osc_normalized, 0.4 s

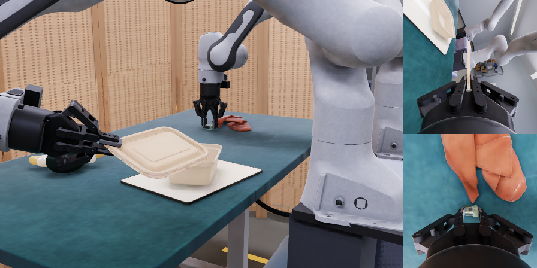R 628 -234 23, 0 0 -100, -100 -9 0, 33. L 298 575 160, -68 -69 -25, -35 1 94, 8. Camera -232 1062 340, 56 -80 -22, -82 -57 0

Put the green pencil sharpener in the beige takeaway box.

[0.005, 0.002, 0.162, 0.000, 0.000, 0.000, 0.99, 0.000, 0.000, 0.000, 0.000, 0.000, 0.000, 1.00]
